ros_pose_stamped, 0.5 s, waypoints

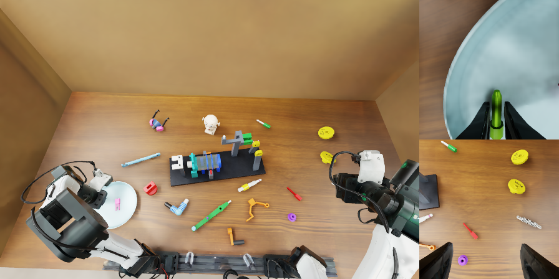R 221 -343 307, 61 -6 -79, -4 -100 5, 61. L 208 481 18, 5 -1 -100, -28 -96 -1, 14. Camera 12 40 895, 49 1 -87, 3 -100 0
right_pose: {position: {x: 0.2210, y: -0.3428, z: 0.3073}, orientation: {x: 0.945, y: -0.013, z: 0.325, w: 0.029}}
right_gripper: {position: 0.0609}
left_pose: {position: {x: 0.2082, y: 0.4806, z: 0.0183}, orientation: {x: 0.989, y: -0.143, z: 0.025, w: 0.000}}
left_gripper: {position: 0.0142}

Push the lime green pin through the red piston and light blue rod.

right_pose: {position: {x: 0.2209, y: -0.3429, z: 0.3072}, orientation: {x: 0.945, y: -0.013, z: 0.325, w: 0.029}}
right_gripper: {position: 0.0616}
left_pose: {position: {x: 0.2091, y: 0.4814, z: 0.0214}, orientation: {x: 0.989, y: -0.144, z: 0.028, w: -0.002}}
left_gripper: {position: 0.0000}
